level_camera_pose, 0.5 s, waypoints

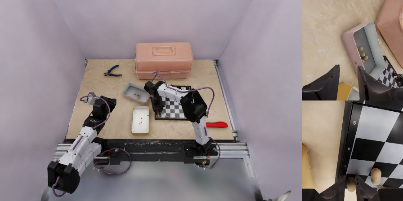R 51 933 414, 2 100 -2, 98 -1 17, 14. L -239 823 439, -6 48 87, 56 -71 43, 27. Camera 962, 0 88 48, 100 -1 0
R513733353502600498598499517014 L440706360494548587556429543027

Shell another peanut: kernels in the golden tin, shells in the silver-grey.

R513726353502600498598499517011 L449706357499544590547421539028
